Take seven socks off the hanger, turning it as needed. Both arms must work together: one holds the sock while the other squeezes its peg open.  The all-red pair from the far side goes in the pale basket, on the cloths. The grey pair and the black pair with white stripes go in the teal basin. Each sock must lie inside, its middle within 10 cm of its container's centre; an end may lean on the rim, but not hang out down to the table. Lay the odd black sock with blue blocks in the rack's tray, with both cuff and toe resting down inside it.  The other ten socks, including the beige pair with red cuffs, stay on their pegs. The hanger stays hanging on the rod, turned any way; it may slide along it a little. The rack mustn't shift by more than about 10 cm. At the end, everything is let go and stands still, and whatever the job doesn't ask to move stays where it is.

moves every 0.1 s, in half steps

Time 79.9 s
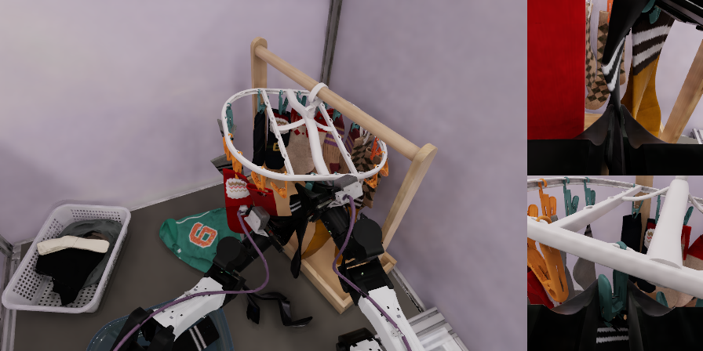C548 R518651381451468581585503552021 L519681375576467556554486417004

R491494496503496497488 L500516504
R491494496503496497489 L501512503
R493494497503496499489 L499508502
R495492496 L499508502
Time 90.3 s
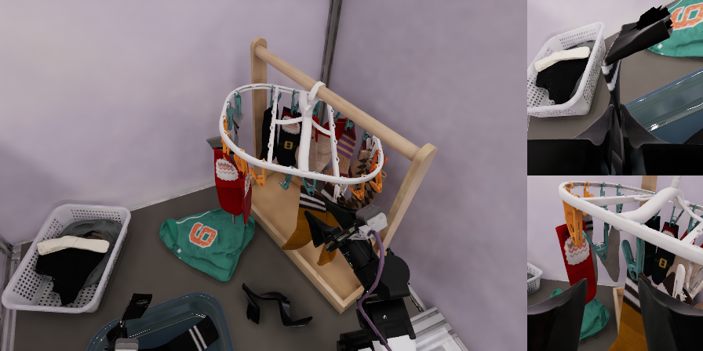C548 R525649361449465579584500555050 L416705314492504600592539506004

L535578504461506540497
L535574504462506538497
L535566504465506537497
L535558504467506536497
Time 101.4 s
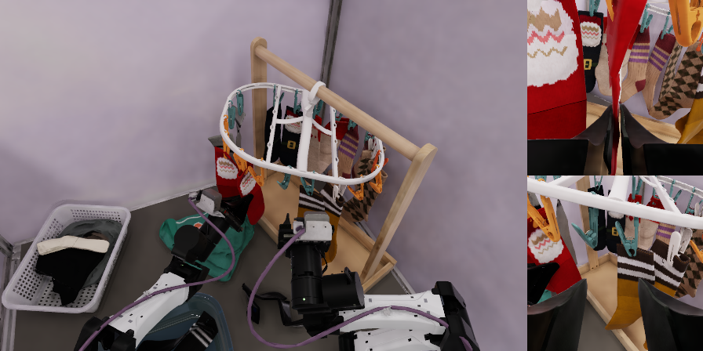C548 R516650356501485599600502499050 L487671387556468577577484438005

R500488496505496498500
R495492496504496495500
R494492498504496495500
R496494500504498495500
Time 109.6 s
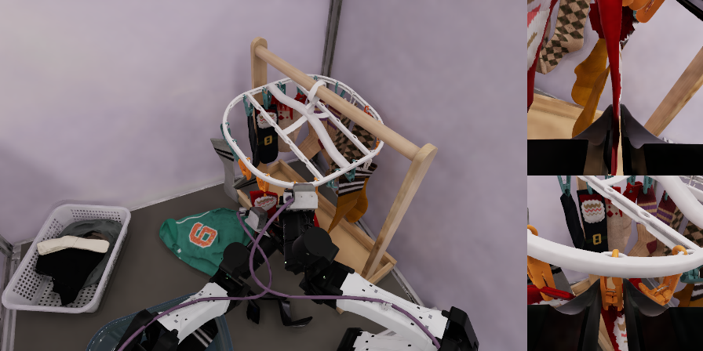C548 R512655379498480598600499502018 L522684374572470563550460423005

L501492498
L499492497
L501492498
L499492497
L498492499
L501494498
L500494500
hold
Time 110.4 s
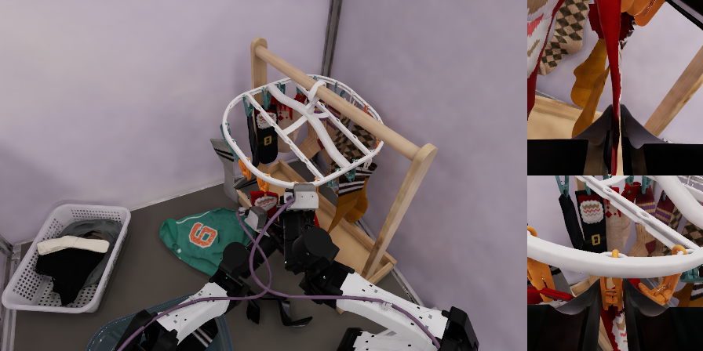C548 R513655379499480598600500501018 L522683373572470563550460423005

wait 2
L492514492
L483528484
L462526467505490509497
L445510455515482515497
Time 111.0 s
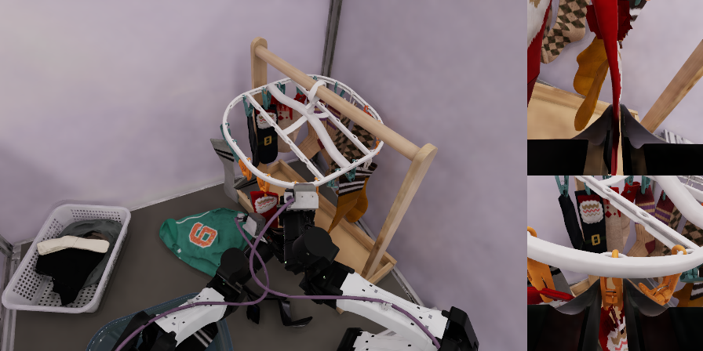C548 R513655379499480598600500501018 L519690370573475564553461425005

R497486492501500498514 L431482447524474521497
R494472482 L425454447532470522497
R494472484501500498496 L446454464529474514497
R487466479500496496500 L442472473524474514497
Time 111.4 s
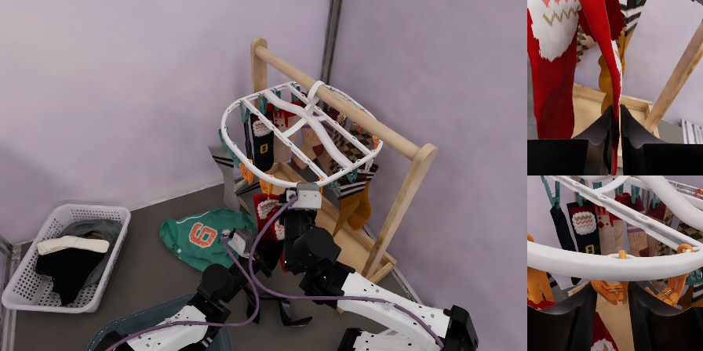C548 R514651377502480598600504498024 L509683361569474568563476427005

R486470481499496491500 L433498483519470517497
R484478482498494488508 L436522486509472519497
R484478482499496487520 L425514497509472515497
R484482482498496484518 L417502506510472508497
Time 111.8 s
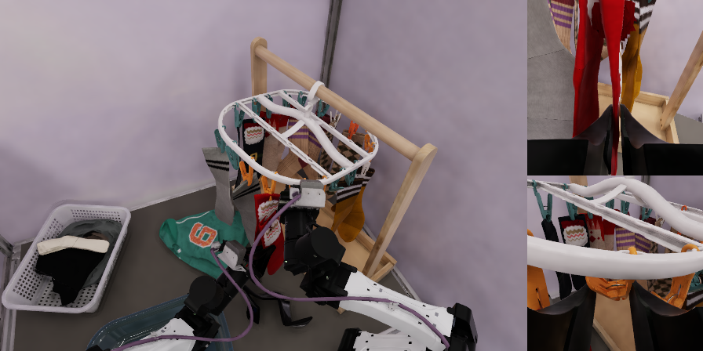C548 R514646374504479598600507498034 L500683356564476573572486432005

R479480483498494484509 L408508512506472507497
R477476482498492484512 L399514518504472506497
R475476483499494482512 L393514522503470503497
R475478483500494480508 L396514521502472501497
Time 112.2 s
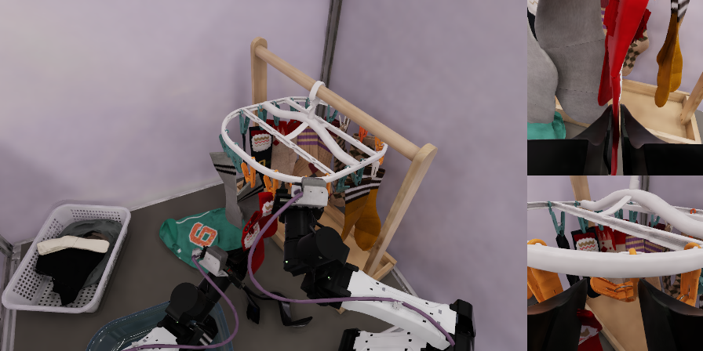C548 R513641372504480598600509498050 L487684356557477579579490440005

R477490488500494478500 L396512520502472501497
R479498493500494480500 L397510518502474501497
R482500497501494481500 L398510516502474501497
R479500498501492483500 L398510516502474501497
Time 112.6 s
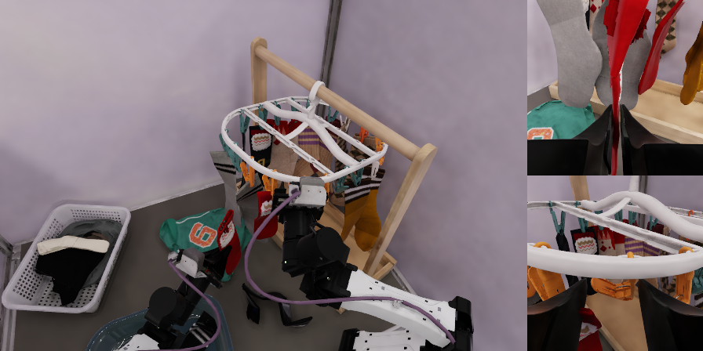C548 R513640371505481598600507496050 L472685357548477585586491449005

R477500499501492483500 L398510516501474503497
R477500499502490484500 L398512516501476503497
R477502499502490484500 L396514515501476503497
R480504500502492486500 L399516514499476502497
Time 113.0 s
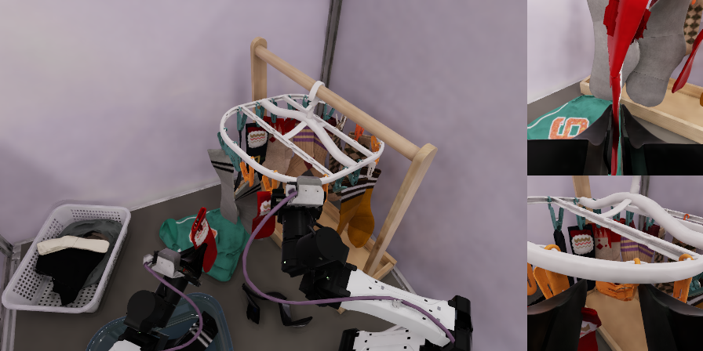C548 R512640370503480598600503498050 L456684359537477590591492460005

R485504500500494489500 L402518511498478504497
R488504502500496494500 L405516510498478504497
R494502500 L403516509498480504497
L405520510498480504497
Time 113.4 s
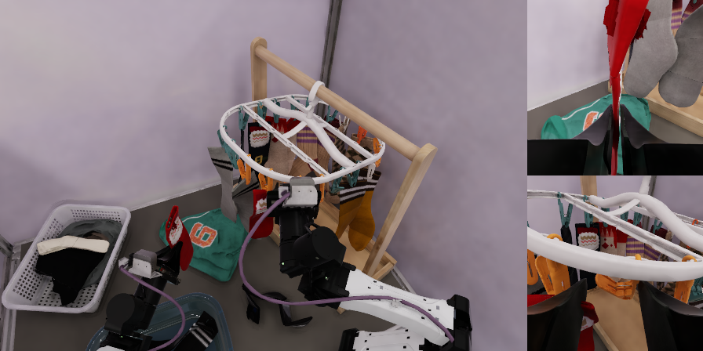C548 R510640370499480598600499500050 L441684359526476593596494471005

L407524511496480505497
L407526511496480505497
R504500502 L407522509496482505497
R504500502 L406524508496482505497
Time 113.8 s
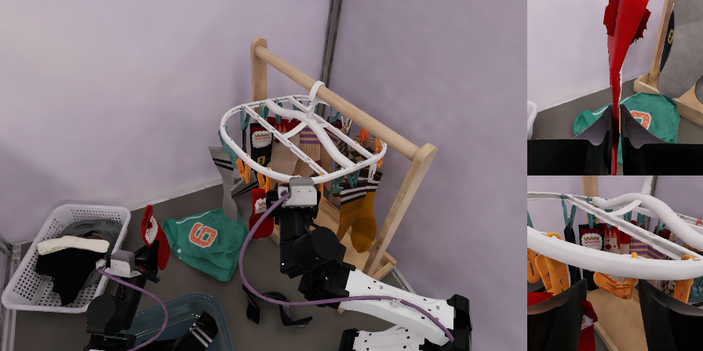C548 R510640370499480598600499501050 L426684360516476596598496482005

R504500502 L406524508496482505497
L407526509494482504497
L407526509495482502497
L407524509495482502497
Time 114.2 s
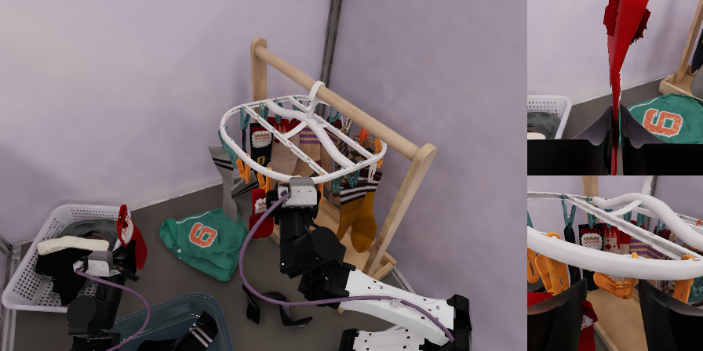C548 R510640370499480598600499501050 L411684360506476597600498493005

L407526511495482502497
L406526513495482502497
L403526514497482503497
L404526518497482503497
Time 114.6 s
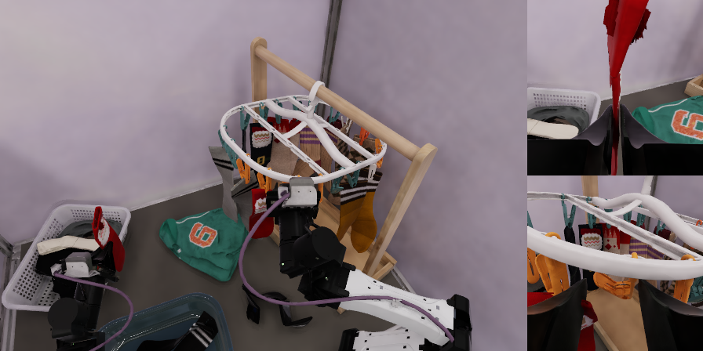C548 R510640370499480598600499501050 L396685360496477597600499504005

L401522519497480503497
L402514522498480504497
L400504521500480504497
L398506522500480504497
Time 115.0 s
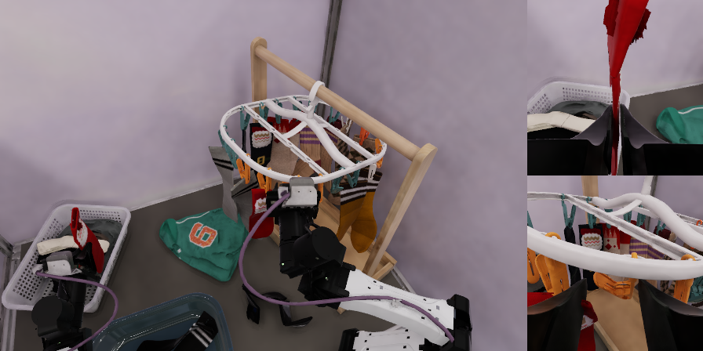C548 R510640370499480598600499501050 L382686360486478597599501514005

L396510521500480504497
L396514520500480504497
L395514519500480504497
L395512517501480503497
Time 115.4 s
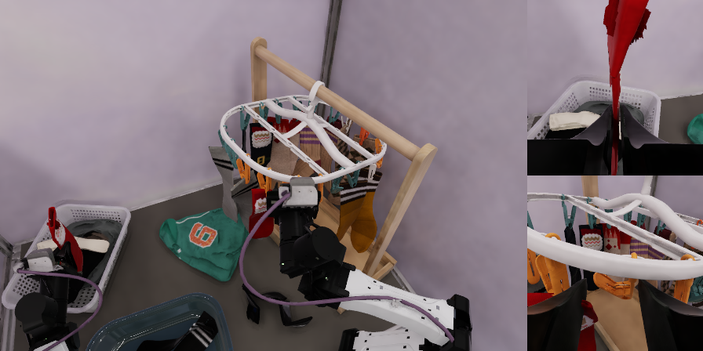C548 R510640370499480598600500501050 L367687361477478595597503524005

L395508517503480503497
L394510516503480503497
L394512516500480504497
L396514515500480504497
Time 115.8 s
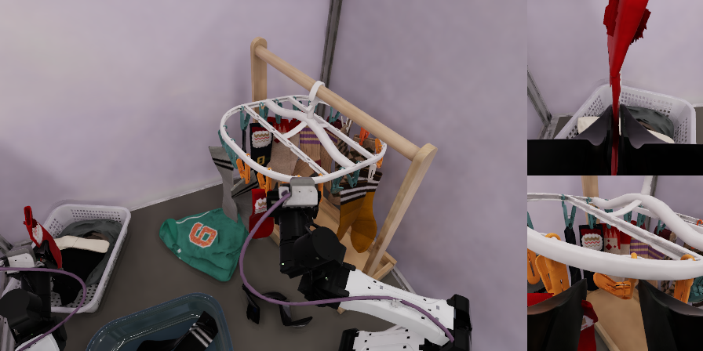C548 R510640370499480598600500501050 L355687362469477592594504533005

L420514514501484503497
L429518514499486502497
L436520512500488500497
L434518512500486500497
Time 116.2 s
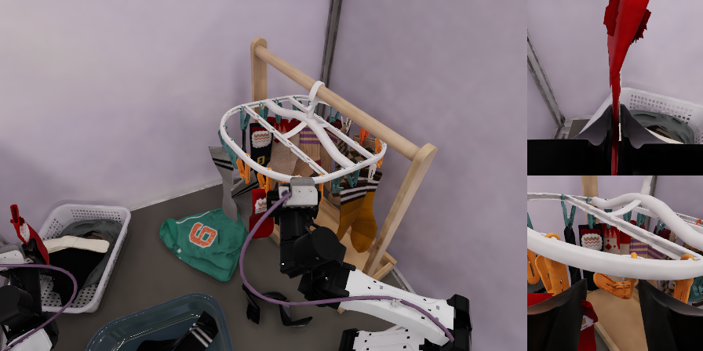C548 R510640370499480598600500501050 L345686363464476590592506538005

L436520508500486500497
L443522507498488499497
L448522506498488499497
L449522507499488497497
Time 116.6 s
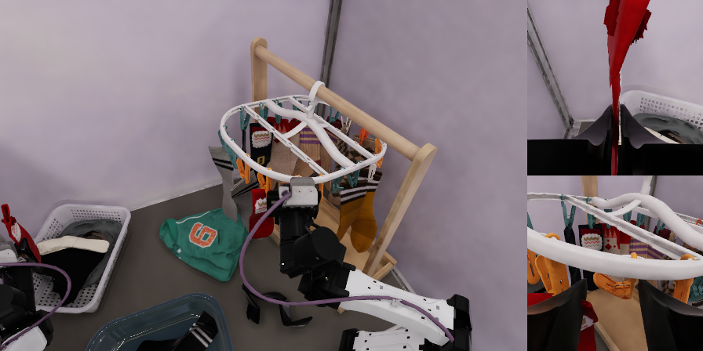C548 R510640370499480598600500501050 L340686363462475589591507541005

L451524508499490497497
L451528508497490497497
L451530508497488497497
L458530508497490497497
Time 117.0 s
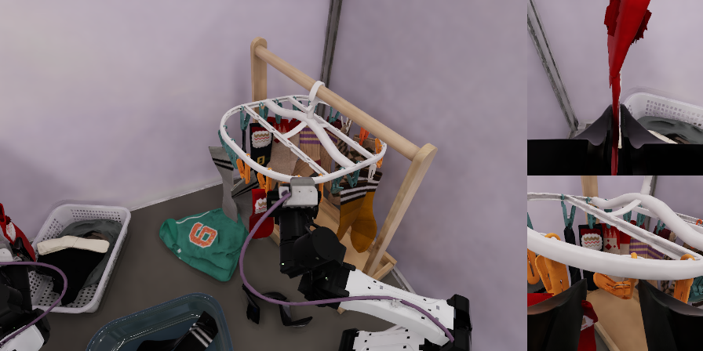C548 R510640370499480598600500501050 L337685363460475588590507543005

L464530509497492497497
L469532507497492497497
L469530507497492497497
L469530507497492497497
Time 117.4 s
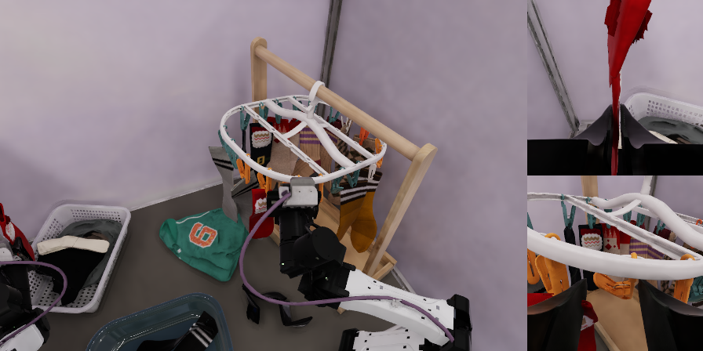C548 R510640370499480598600500501050 L337685363460475588590508543005

L469530507498492495497
L472526504498494495497
L482516501
L492498499
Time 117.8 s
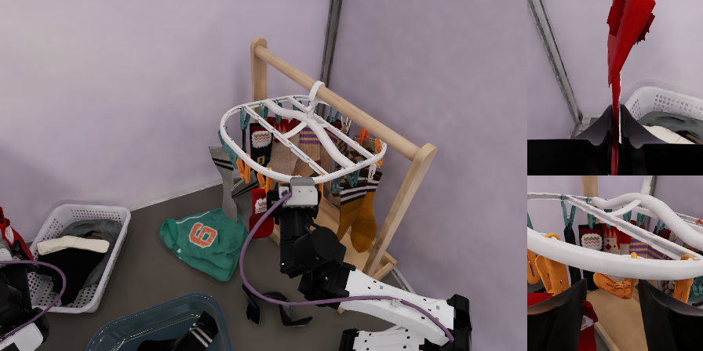C548 R510640370499480598600500501050 L333690364457478587589507546005

L500492500
L504494502
L504496502
L504496502
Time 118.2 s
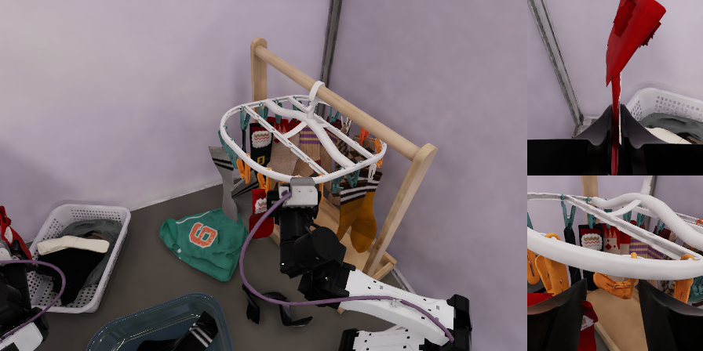C548 R510640370499480598600500501050 L333690364456477587588507546005

L504496502
L504496502
L502496501
hold
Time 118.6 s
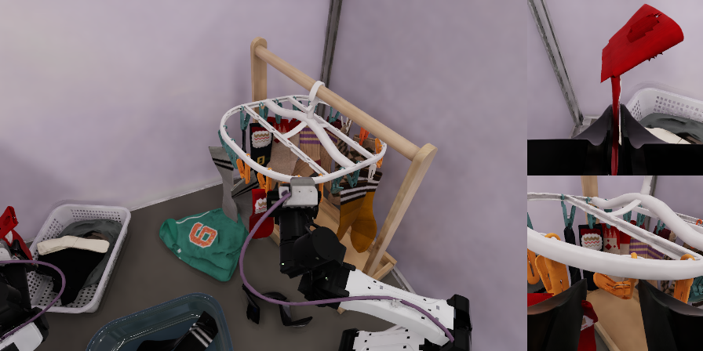C548 R510640370499480598600500501050 L333690364456477587589506546005

hold
hold
hold
hold
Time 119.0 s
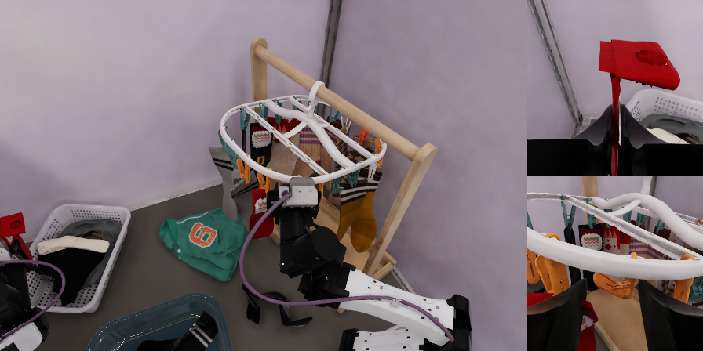C548 R510640370499480598600500501050 L333689364456477587589506546005

hold
hold
hold
hold
